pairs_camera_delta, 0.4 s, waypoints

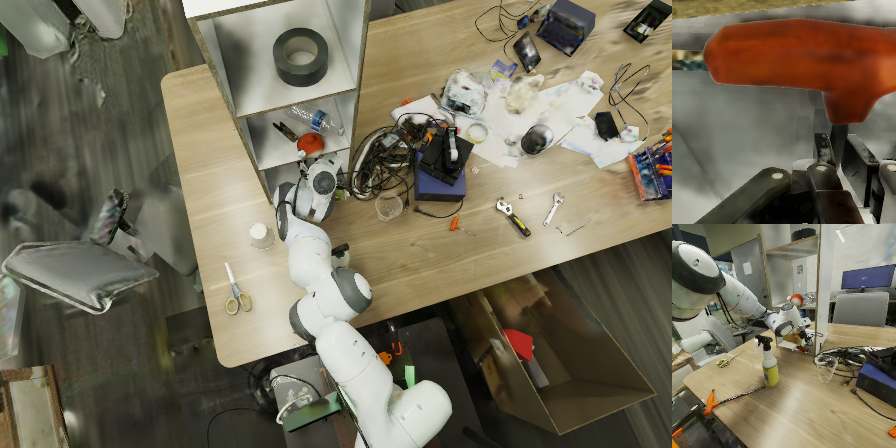R -69 -208 1500, -9 -25 96, -99 15 -5, 9. Camera 1427, 2 -27 -96

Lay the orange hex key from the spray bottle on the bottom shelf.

position x=+6 y=-7 z=+9 rotation rx=-0.5 ry=-0.3 rz=+0.1 grip=-9
